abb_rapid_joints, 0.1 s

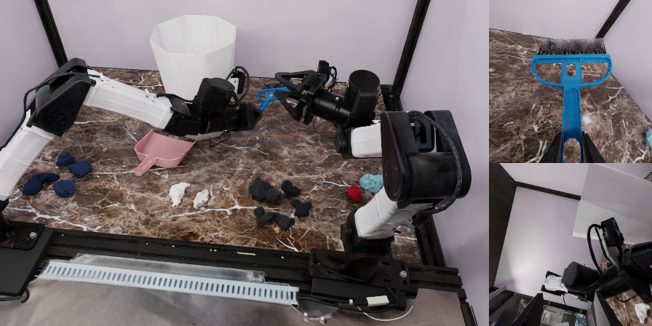R joints 14 68 24 54 -54 86, 279 -208 274, 42 90 10, 22 1 -98, 49. L joints -61 137 101 12 -21 -36, 374 -147 119, 72 -58 -38, -42 -80 43, 18. Camera -486 -221 767, 72 9 -69, 12 -99 0
T_ROB_R: MoveAbsJ [14.1,68.4,23.7,54.3,-54.5,86.3], vmax, fine, tool0;
T_ROB_R: g_MoveTo 49.3;
T_ROB_L: MoveAbsJ [-60.9,137.3,101.2,12.1,-20.6,-35.6], vmax, fine, tool0;
T_ROB_L: g_MoveTo 17.9;

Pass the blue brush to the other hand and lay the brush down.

T_ROB_R: MoveAbsJ [9.5,64.8,20.7,49.5,-56.6,87.0], vmax, fine, tool0;
T_ROB_R: g_MoveTo 50.1;
T_ROB_L: MoveAbsJ [-60.0,145.6,115.4,-4.6,-19.5,-25.0], vmax, fine, tool0;
T_ROB_L: g_MoveTo 0.0;
